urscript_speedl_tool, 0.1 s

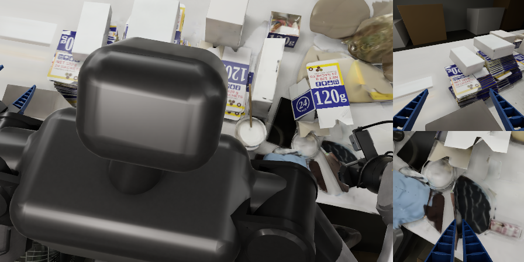R 411 984 201, -11 94 33, 95 0 31, 9. L -458 840 399, 50 28 82, 85 1 -52, 101. Camera 1063, 0 95 30, 100 0 0

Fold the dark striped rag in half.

speedl(in_tool([-0.035, 0.124, 0.098, 0.00, 0.00, 0.00]), a=5) # right
rq_move(255) # right
speedl(in_tool([0.000, 0.000, 0.000, 0.00, 0.00, 0.00]), a=5) # left
rq_move(0) # left
